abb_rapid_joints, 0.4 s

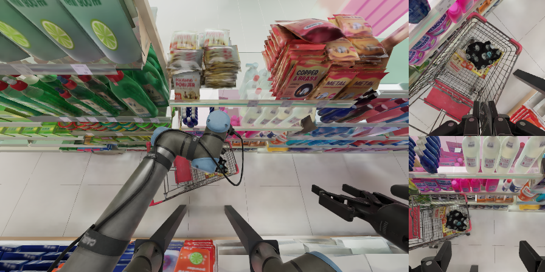R joints -73 -55 -111 -78 84 14, 376 -358 636, 45 1 -89, 3 -100 0, 88. L joints -109 -115 -84 -73 87 24, 555 -44 381, -5 -6 -100, -68 -73 7, 15. Camera 403 9 1011, 34 1 -94, 0 -100 0
T_ROB_R: MoveAbsJ [-72.6,-55.3,-111.5,-78.4,84.0,14.2], vmax, fine, tool0;
T_ROB_R: g_MoveTo 87.6;
T_ROB_L: MoveAbsJ [-109.1,-114.8,-84.4,-73.1,87.3,23.7], vmax, fine, tool0;
T_ROB_L: g_MoveTo 14.8;

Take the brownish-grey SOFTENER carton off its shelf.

T_ROB_R: MoveAbsJ [-79.9,-65.3,-109.6,-68.3,89.2,8.6], vmax, fine, tool0;
